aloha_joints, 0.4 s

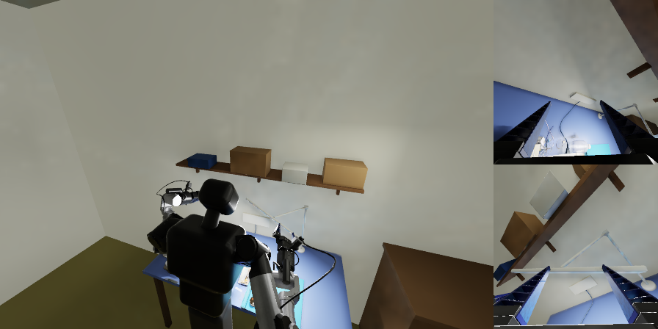R joints 43 -36 -9 -142 -38 -18 -51, 338 -304 424, 96 11 27, 26 -74 -62, 103. L joints -22 30 41 -132 58 88 57, 461 315 454, 91 -26 -32, -1 -78 62, 99. Camera -552 -384 1150, 88 32 -35, 34 -94 0
[-0.384, 0.523, 0.717, -2.304, 1.005, 1.536, 0.999, 0.96, 0.742, -0.632, -0.153, -2.473, -0.656, -0.310, -0.899, 1.00]

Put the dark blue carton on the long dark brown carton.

[-0.425, 0.549, 0.761, -2.262, 1.048, 1.551, 0.957, 0.95, 0.692, -0.638, -0.206, -2.494, -0.720, -0.259, -0.850, 1.00]
